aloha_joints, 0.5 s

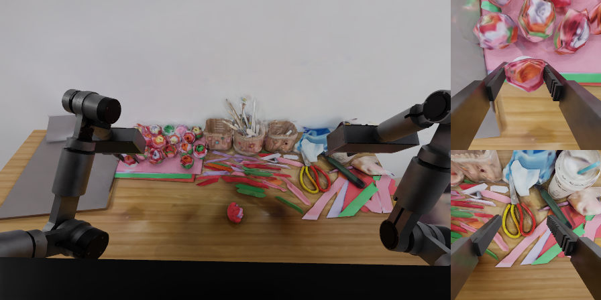R joints 142 -84 -86 -104 5 131 -3, 544 -333 167, 43 0 -90, 0 -100 0, 57. L joints -119 -101 106 -99 7 117 -16, 578 322 67, 23 1 -97, 1 -100 -1, 39. Torso joints 543. Base. Head 0 50. Camera 143 0 653, 64 0 -77, 2 -100 1
[-2.072, -1.761, 1.855, -1.736, 0.123, 2.048, -0.275, 0.43, 2.471, -1.472, -1.509, -1.824, 0.080, 2.287, -0.045, 0.62, 0.543, 0.000, 0.000, 0.000, 0.000, 0.871]

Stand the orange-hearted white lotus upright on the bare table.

[-2.043, -1.780, 1.904, -1.779, 0.152, 2.077, -0.300, 0.38, 2.471, -1.472, -1.509, -1.824, 0.080, 2.287, -0.045, 0.62, 0.543, 0.000, 0.000, 0.000, 0.000, 0.868]
